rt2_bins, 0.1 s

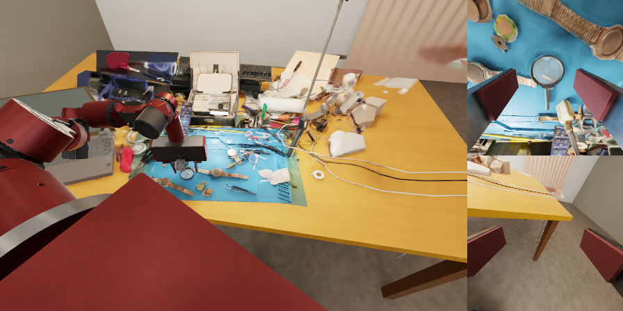R 428 -425 89, 94 -1 -33, 9 -95 29, 92. L 365 449 44, 7 5 -100, -62 79 -1, 66. Base. Head 37 49. Camera 81 35 656, 53 39 -75, 60 -80 0

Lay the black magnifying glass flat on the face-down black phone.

0 128 128 128 128 128 128 1 128 128 126 128 128 129 74 128 128 128 128 128
